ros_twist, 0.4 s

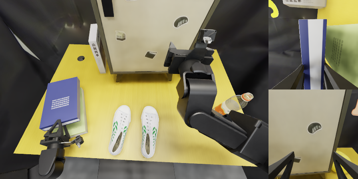R 524 -134 392, 100 -5 -7, -5 -100 -1, 76. L 349 344 119, 98 16 -12, -11 -5 -99, 33. Base. Camera 217 25 651, 50 -1 -87, 0 -100 1

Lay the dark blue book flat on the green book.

right_twist: {linear: {x: 0.000, y: 0.000, z: 0.000}, angular: {x: 0.00, y: 0.00, z: 0.00}}
right_gripper: {position: 0.076}
left_twist: {linear: {x: -0.024, y: -0.009, z: -0.048}, angular: {x: 0.03, y: -0.03, z: -0.02}}
left_gripper: {position: 0.000}
cmd_vel: {linear: {x: 0.000, y: 0.000}, angular: {z: 0.000}}
